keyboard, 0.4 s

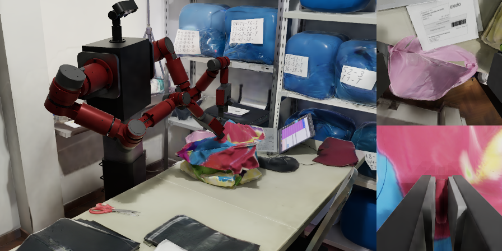R 145 703 1808, 58 73 36, 52 2 -86, 9. L 188 718 2177, 0 100 1, -33 1 -94, 78. Camera 920, 0 34 94, 100 0 0

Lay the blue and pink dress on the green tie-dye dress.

R> d1 f5 w2 x9 L> x1
